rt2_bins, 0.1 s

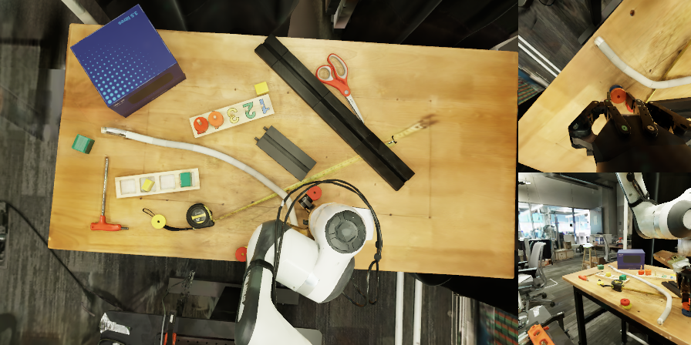R 519 -201 36, 2 0 -100, 64 77 1, 35. Camera 547 -51 1023, 6 1 -100, 12 -99 0

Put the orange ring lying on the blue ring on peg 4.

0 135 138 135 128 128 123 255
